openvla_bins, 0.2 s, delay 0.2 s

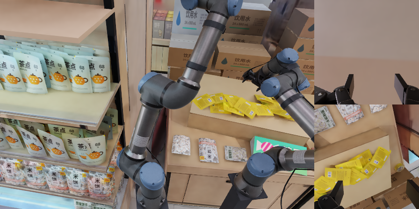R 537 -108 1160, -13 35 93, -83 -56 9, 87. L 34 -684 803, -67 -74 -9, -63 49 61, 60. Camera 1165, 5 -77 -64

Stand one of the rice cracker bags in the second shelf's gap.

128 128 128 128 128 128 254 129 127 128 125 125 139 174
